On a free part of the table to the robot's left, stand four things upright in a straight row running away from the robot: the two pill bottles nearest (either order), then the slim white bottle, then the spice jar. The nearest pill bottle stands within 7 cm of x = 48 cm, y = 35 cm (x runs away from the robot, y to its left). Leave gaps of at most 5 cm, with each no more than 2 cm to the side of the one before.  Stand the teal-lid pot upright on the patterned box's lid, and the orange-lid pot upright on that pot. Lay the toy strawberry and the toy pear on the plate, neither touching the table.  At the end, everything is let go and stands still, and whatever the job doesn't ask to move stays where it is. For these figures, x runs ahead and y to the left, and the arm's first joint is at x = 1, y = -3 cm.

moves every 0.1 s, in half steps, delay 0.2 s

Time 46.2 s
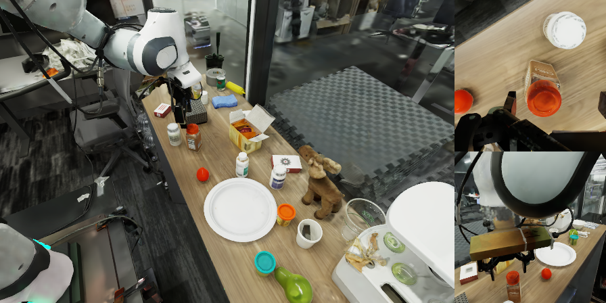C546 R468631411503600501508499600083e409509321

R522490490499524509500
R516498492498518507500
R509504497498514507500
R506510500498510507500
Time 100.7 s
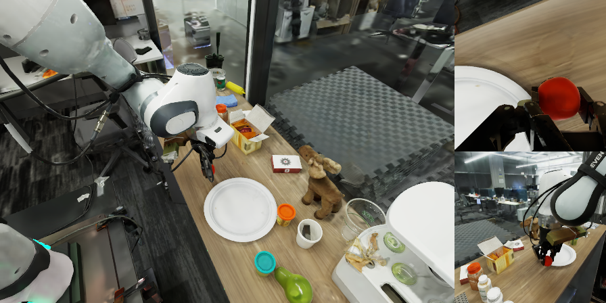C546 R489646365502600501484499599038e414508311

R573518448496460506490
R558522466496470506490
R549532478496476506490
R541538485496480506490
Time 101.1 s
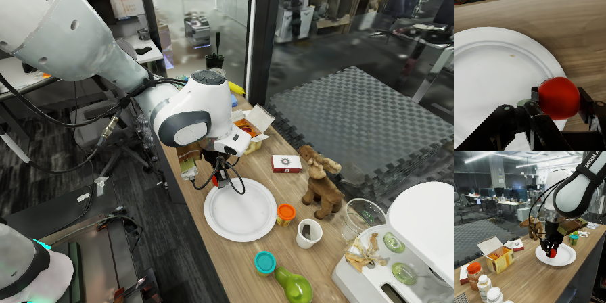C546 R498646355503600501466500594038e416508309

R536540489498480505490
R537538491498484505490
R533530497499488504490
R529528502501492502490
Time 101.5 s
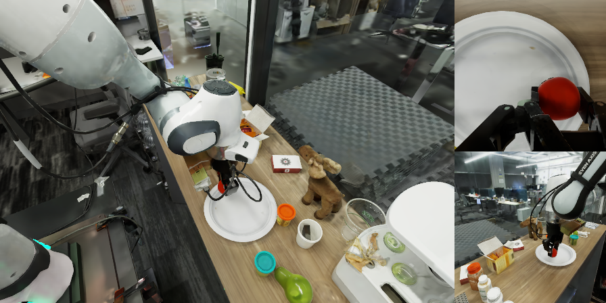C546 R501650352501600500458500591038e420510310

R524528506
R521530510
R521532510
R521532510
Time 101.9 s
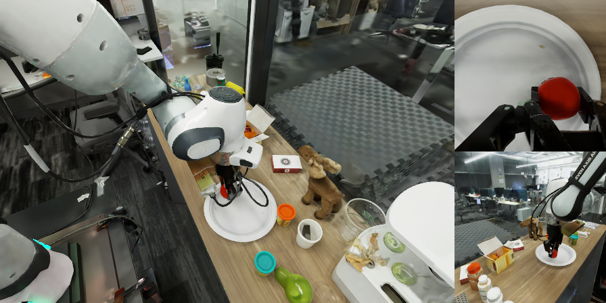C546 R503653351500600500456500590038e423512310

R521530510
R521524510
R521518510
R521514510
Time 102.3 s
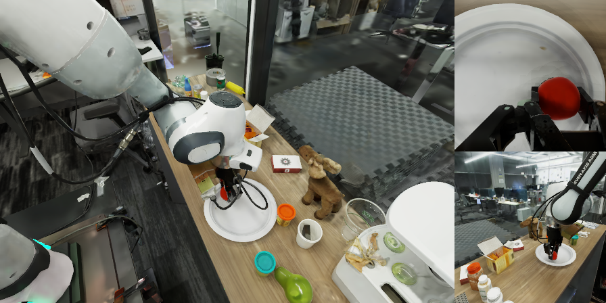C546 R503656351500600500456500590038e424513311

R519512510
R516512509
R511510507
R506506504
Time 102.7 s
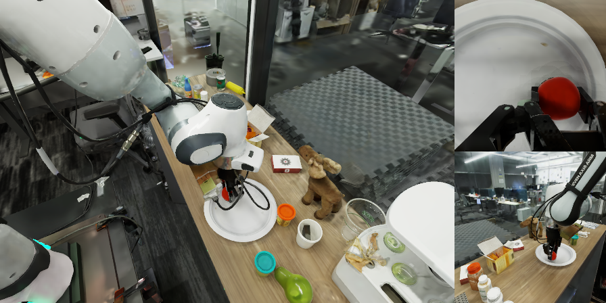C546 R504657352500600500455500589038e426514312

hold
hold
R496496499
R496496499
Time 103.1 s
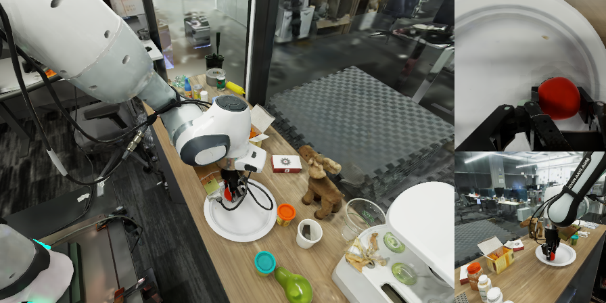C546 R506658353500600500455500589038e427515312

R495496498
R497496497
R497496497
R497496497
R497496497
R497496497
R497496497498500501540
R497496497498500501540
R497496497498500501540
R495496498498500501537
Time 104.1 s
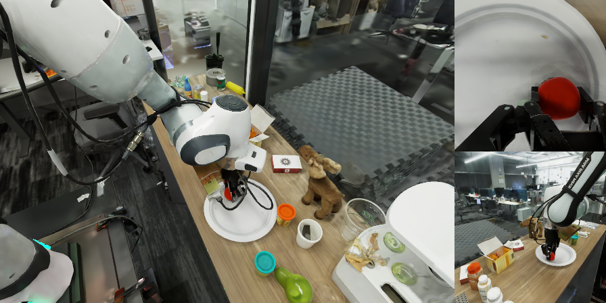C546 R505658353500600500455500589046e427515312

R495498498498500501528
R495500498498500501519
R495500498498500501510
R495500498
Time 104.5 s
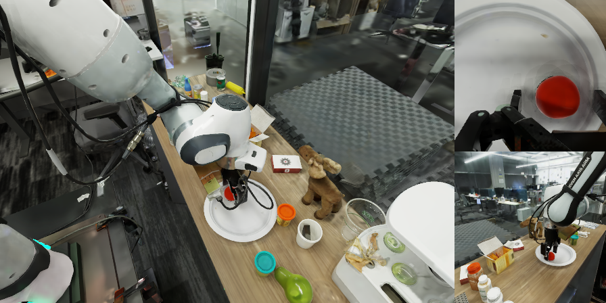C546 R506657353500600500455500589082e427515312

R497500497
hold
hold
hold
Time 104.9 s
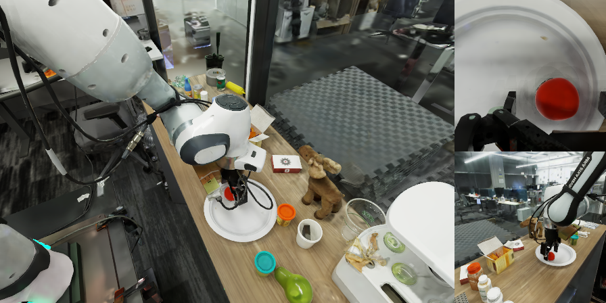C546 R505658353500600500455500589083e427515312

hold
hold
hold
R502476499
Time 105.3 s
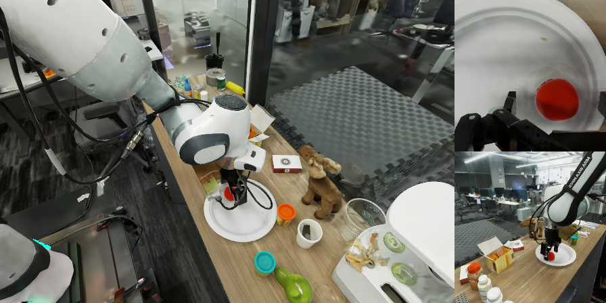C546 R505657352500600500454500589083e426514312

R502452499500496500500
R509430484500482500500
R519418470500468500500
R530426449502458499500
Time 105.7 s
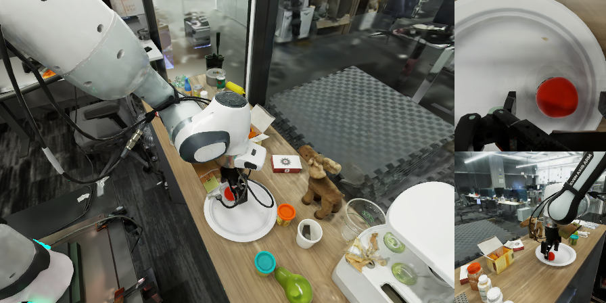C546 R505653352500600499453500588083e424513311

R541438432502452499500
R548456421503450501500
R552468420501448502500
R555476423501448502500
